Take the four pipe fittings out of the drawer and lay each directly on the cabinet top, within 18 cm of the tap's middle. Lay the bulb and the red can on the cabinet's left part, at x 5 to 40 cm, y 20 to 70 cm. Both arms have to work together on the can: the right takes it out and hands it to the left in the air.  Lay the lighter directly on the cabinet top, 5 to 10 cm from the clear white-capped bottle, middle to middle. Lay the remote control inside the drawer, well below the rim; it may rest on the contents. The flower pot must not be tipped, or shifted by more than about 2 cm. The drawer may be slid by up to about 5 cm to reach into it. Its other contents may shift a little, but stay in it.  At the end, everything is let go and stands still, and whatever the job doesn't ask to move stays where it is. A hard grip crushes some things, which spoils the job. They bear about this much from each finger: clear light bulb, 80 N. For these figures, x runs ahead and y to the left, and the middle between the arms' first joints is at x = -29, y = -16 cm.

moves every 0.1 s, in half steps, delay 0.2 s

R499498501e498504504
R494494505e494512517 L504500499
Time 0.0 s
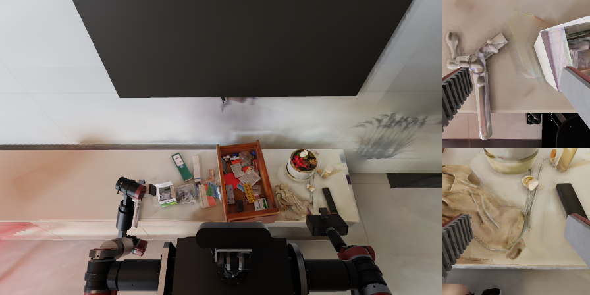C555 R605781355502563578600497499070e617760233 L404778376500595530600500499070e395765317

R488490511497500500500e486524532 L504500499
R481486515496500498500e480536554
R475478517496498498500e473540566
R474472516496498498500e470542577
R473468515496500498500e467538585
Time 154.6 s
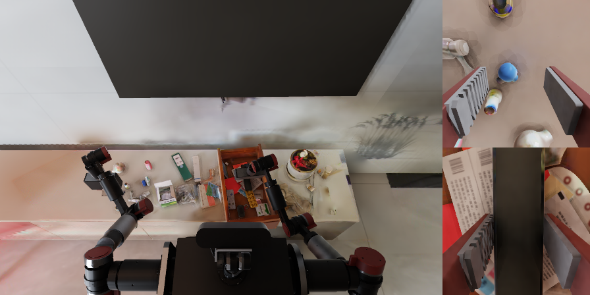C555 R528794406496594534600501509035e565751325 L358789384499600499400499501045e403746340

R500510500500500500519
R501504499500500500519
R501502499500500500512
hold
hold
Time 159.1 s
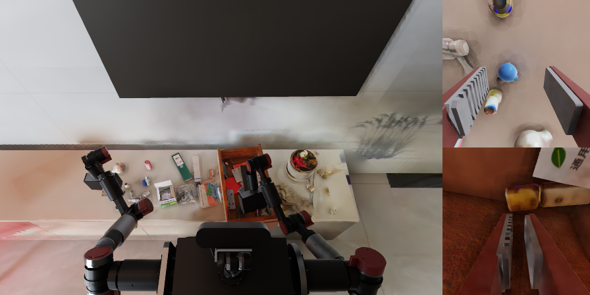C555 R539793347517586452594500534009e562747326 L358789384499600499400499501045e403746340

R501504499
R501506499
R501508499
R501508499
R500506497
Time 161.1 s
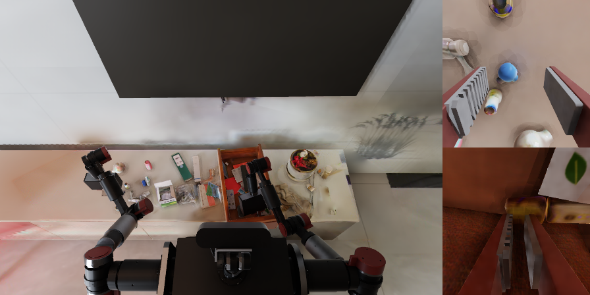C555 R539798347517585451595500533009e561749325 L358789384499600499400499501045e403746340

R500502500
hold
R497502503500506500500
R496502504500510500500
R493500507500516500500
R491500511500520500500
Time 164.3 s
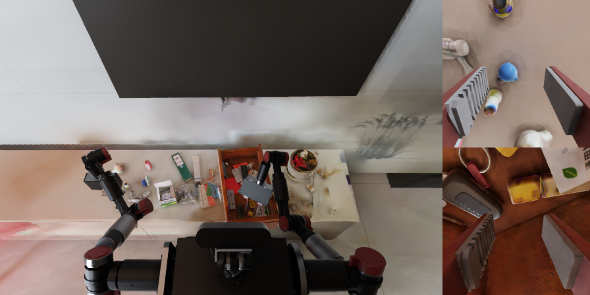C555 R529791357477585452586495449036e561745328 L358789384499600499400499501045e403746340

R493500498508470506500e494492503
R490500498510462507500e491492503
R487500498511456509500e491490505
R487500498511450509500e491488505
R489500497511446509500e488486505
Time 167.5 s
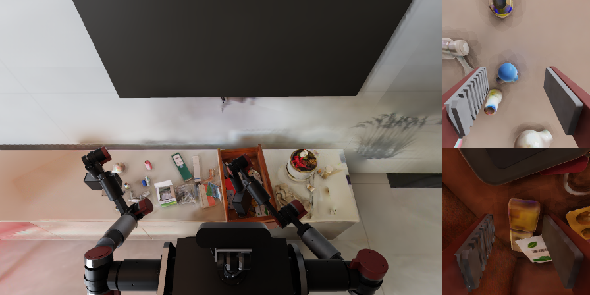C555 R531798356533589468535520591036e555738330 L358789384499600499400499501045e403746340

R503508497
R503506497
R501504499500498500492
R500502500500498500492
R500500500500500500483
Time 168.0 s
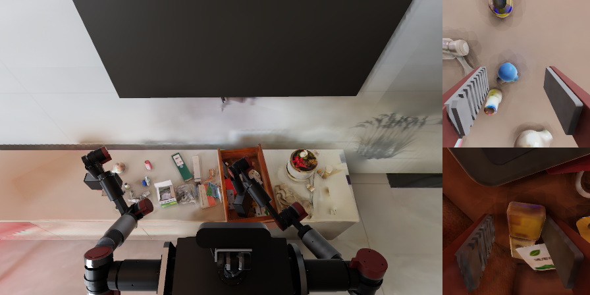C555 R532800356532589468535520592035e556741329 L358789384499600499400499501045e403746340

R500500497499500501483
R500502497499500501487
R500502500500500500488
R500500500500500500492
R500500500500500500492
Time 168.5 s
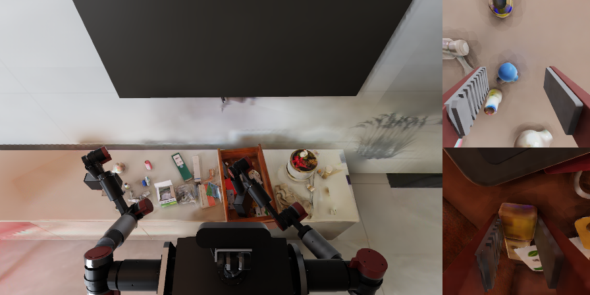C555 R532801356532589468534520592023e556741329 L358789384499600499400499501045e403746340

R500488503500500500492
R500476506
R500484503e490492498
R498484504e489492497
R497476503
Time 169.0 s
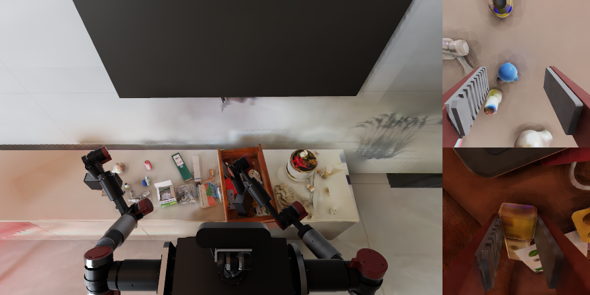C555 R533799356533589468535520592023e556740330 L358789384499600499400499501045e403746340

R497470506
R497470506
R497472506
R498478504
R499490501
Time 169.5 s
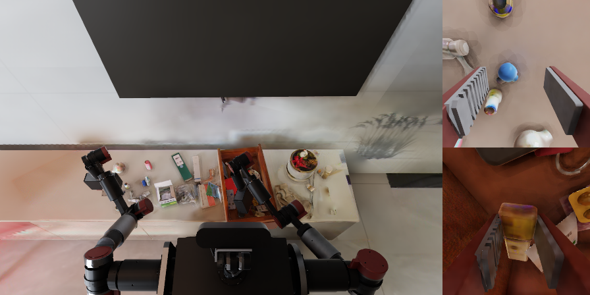C555 R532793357533589468535520592023e554737330 L358789384499600499400499501045e403746340

hold
hold
hold
R500462503e497486508
R501394501e495462521
R499382499e493458522
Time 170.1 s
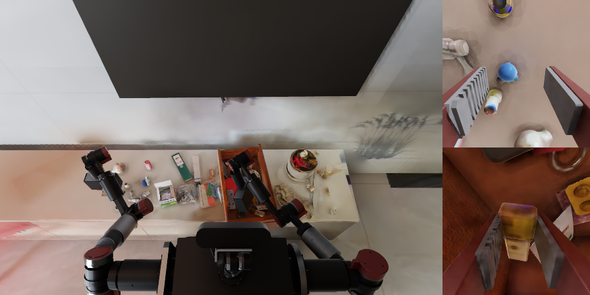C555 R532789358533589468535520592023e554736331 L358789384499600499400499501045e403746340

R499442499e497478511
R500490500
hold
hold
hold
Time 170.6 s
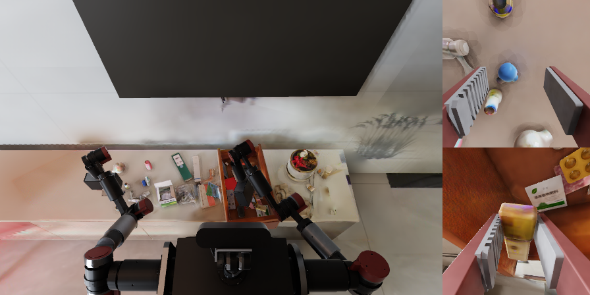C555 R532773358533589468535520592023e554730335 L358789384499600499400499501045e403746340

R506498503500504500490e504500502
R518494516503518503490e515502508
R538490533505536506490e532504517
R561488545507552505490e547508524
R584484556508566506490e561508528
R605482558507578507490e573508528
R629480557505592506490e584508529
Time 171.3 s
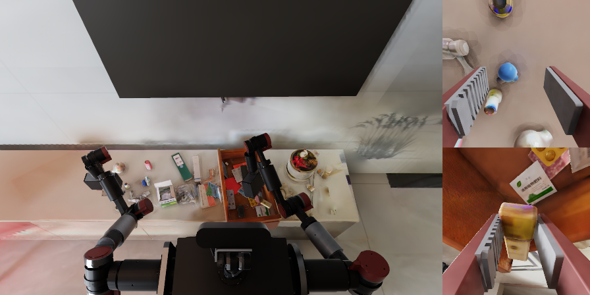C555 R542770365519591464560518578023e561731338 L358789384499600499400499501045e403746340

R648480551504600504490e594508525
R663484537500604503490e598508521
R669486521496606504490e600506514
R667488503494604505490e599504507
R656490489491596505490e591504501
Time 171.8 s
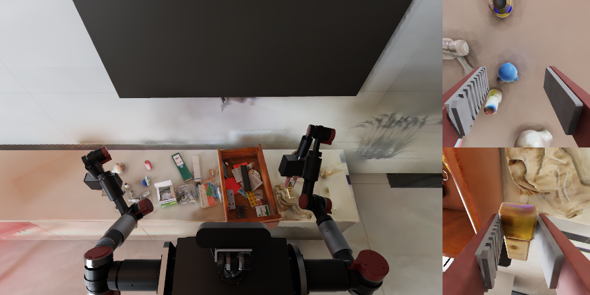C555 R579765378482593467598520502023e584733344 L358789384499600499400499501045e403746340

R638492478491586505490e581500496
R613494475491572505490e568500494
R582496476491552505490e551500493
R546498485496530504490e528500495
R516498494499512501490e510500499
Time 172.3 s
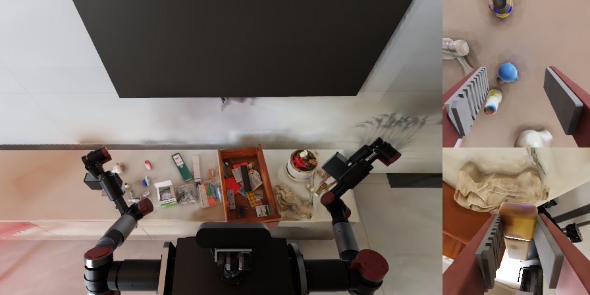C555 R614763374458589485569521430023e604734345 L358789384499600499400499501045e403746340

R503500497
hold
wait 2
R507506505500502500490e504500499
R524524514500508497490e514504495
R544550524497518494490e526510490
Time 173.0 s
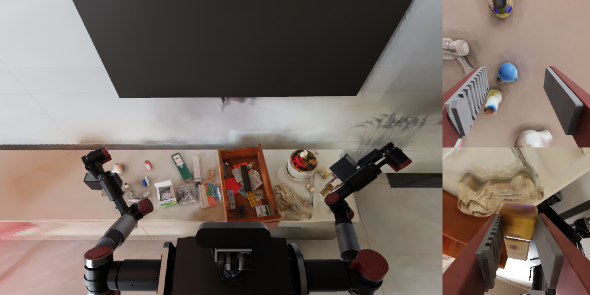C555 R619763373455589488561521424023e608734344 L358789384499600499400499501045e403746340

R560570535497526494490e537512484
R568582544500534494490e543514479
R572588548502540496490e548514475
R570588549501544499490e552512474
R562582549503546503490e551512472
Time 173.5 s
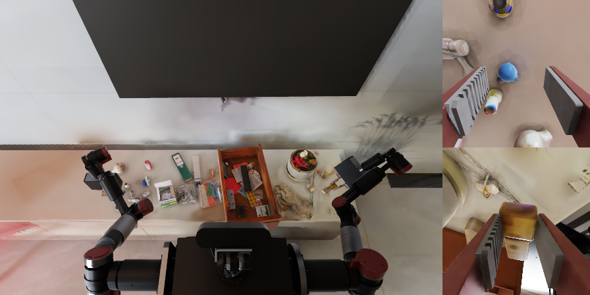C555 R632779382458591497543517411023e616736340 L358789384499600499400499501045e403746340

R555572545504544504490e545510472
R545558537504540504490e538508476
R534542528504532504490e528506480
R521524516503518503490e519502488
R508508506501506501490e507500496
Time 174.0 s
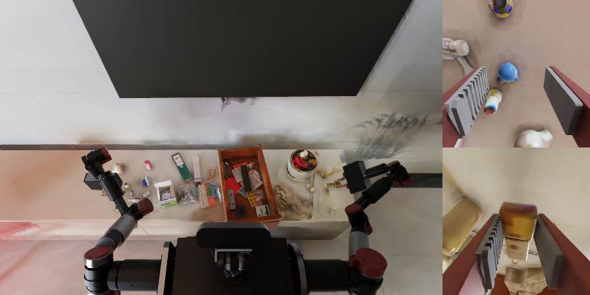C555 R646798394458589516504520402023e627739334 L358789384499600499400499501045e403746340

hold
hold
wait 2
R500512500
R500524500499502501490
R500520500
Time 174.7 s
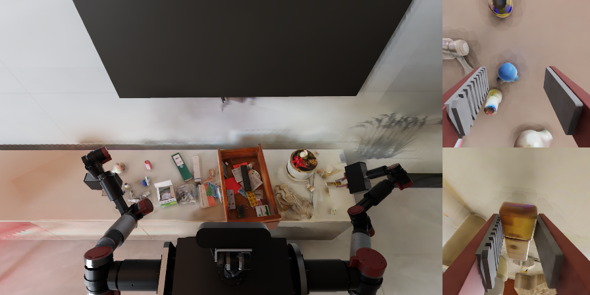C555 R648801395458589519499521402023e629739333 L358789384499600499400499501045e403746340

R500514500
R500514500
R500508500500500500519
R500502500500500500519
R500500500500500500512
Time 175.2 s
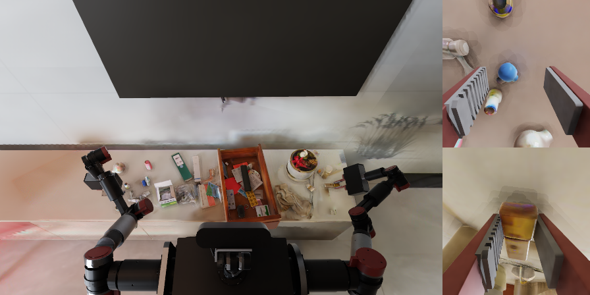C555 R648805395458589519498520402026e630740332 L358789384499600499400499501045e403746340

hold
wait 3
R500488500
R500476500
R500472500
R500472500
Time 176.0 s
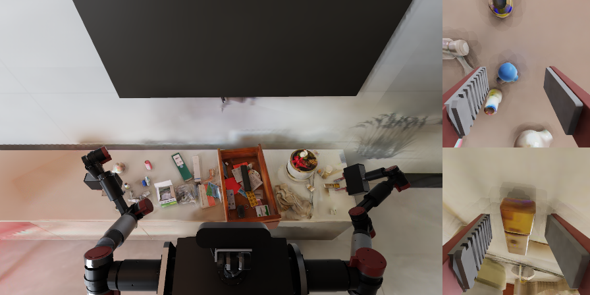C555 R648804395457588519498520402041e630740332 L358789384499600499400499501045e403746340

R500472500
R500480500
R500480500
R500476500
R500472500
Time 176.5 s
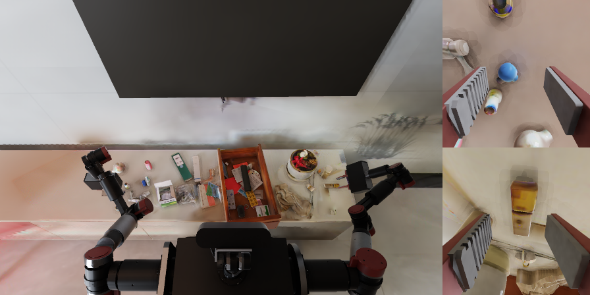C555 R649797395457588519498520402041e629738333 L358789384499600499400499501045e403746340

R500472500
R499476501e507498499
R500476500e509498497
R501476499
R500486500
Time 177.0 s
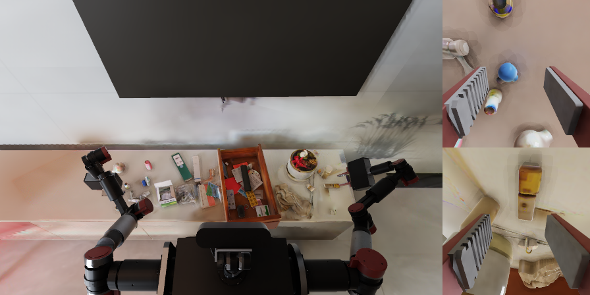C555 R648790395457588519498520402041e629737334 L358789384499600499400499501045e403746340

R500496500
hold
hold
hold
hold
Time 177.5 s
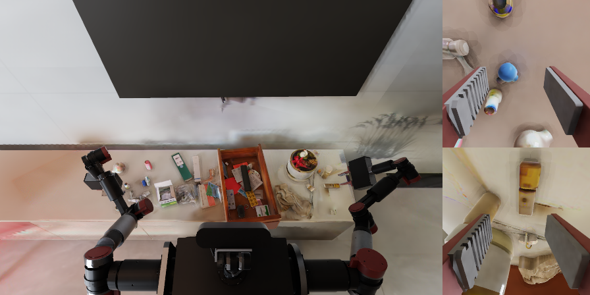C555 R648788395457588519498520402041e630736334 L358789384499600499400499501045e403746340

hold
hold
hold
hold
hold
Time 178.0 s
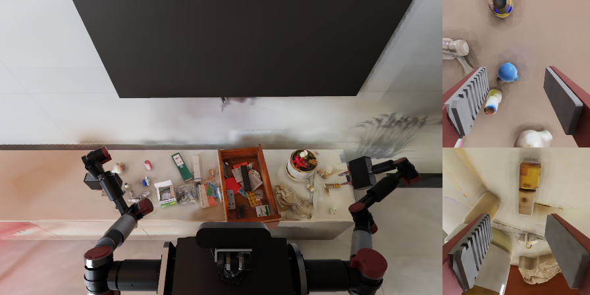C555 R648788395457588519498520402041e630736334 L358789384499600499400499501045e403746340

hold
hold
hold
hold
hold
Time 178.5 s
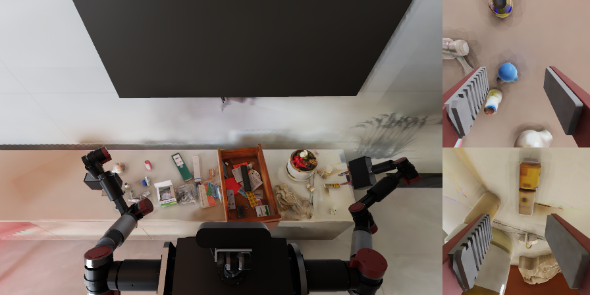C555 R648788395457588519498520402041e630736334 L358789384499600499400499501045e403746340

done
